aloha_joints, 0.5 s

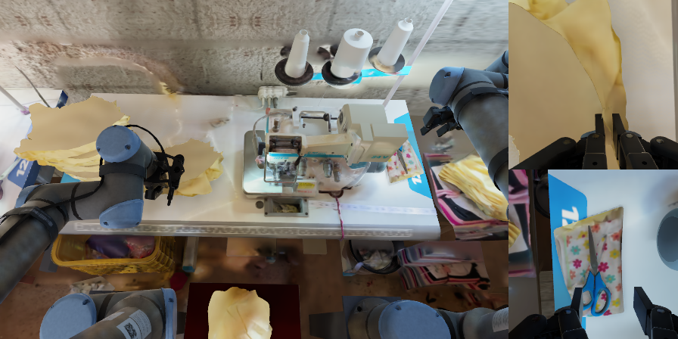R joints -100 -100 -101 -71 99 -193, 513 -531 152, 1 16 -99, -3 99 16, 48. L joints -84 -76 -141 -44 88 102, 367 244 69, 17 -3 -99, -98 12 -17, 10. Camera 12 -15 866, 45 0 -89, 2 -100 1
[-1.473, -1.329, -2.454, -0.763, 1.530, 1.774, 0.11, -1.741, -1.747, -1.759, -1.232, 1.727, -3.363, 0.54]

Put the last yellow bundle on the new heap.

[-1.522, -1.457, -2.071, -1.012, 1.534, 1.748, 0.00, -1.741, -1.747, -1.759, -1.232, 1.727, -3.363, 0.55]
